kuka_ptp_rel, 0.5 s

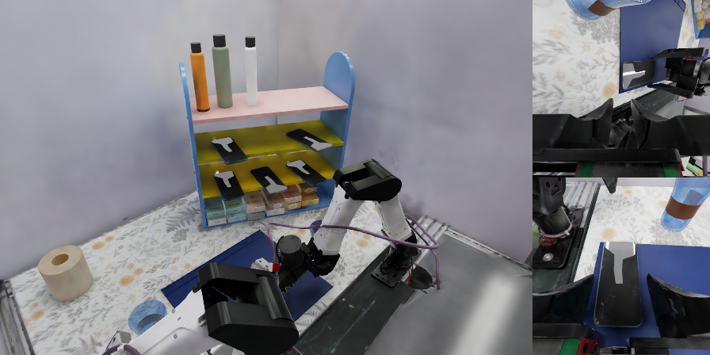R joints 64 119 45 62 -26 -5, 151 169 43, 0 98 -20, 100 1 1, 83. L joints 63 79 45 -81 45 61, 132 350 93, 49 -59 -64, 1 -73 68, 28. Camera -201 457 750, 60 -59 -54, -70 -71 0

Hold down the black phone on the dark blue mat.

R: PTP_REL {A1 3.10, A2 -1.93, A3 18.00, A4 -32.92, A5 5.16, A6 -4.49}
R: GRIP(53.9)
L: PTP_REL {A1 -2.56, A2 -1.90, A3 -7.97, A4 8.11, A5 0.97, A6 -2.95}
L: GRIP(26.8)
